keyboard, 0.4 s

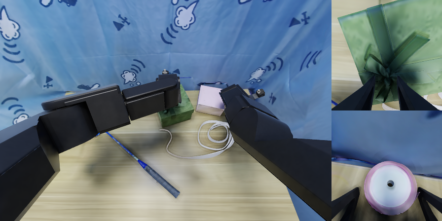R 408 622 398, 76 64 13, 17 0 -98, 92. L -1 522 358, -2 98 18, 100 1 7, 35. Base. Camera 636, -1 85 53, 100 1 0

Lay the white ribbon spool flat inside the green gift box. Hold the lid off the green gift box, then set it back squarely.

R> d4 r1 z2 L> z2
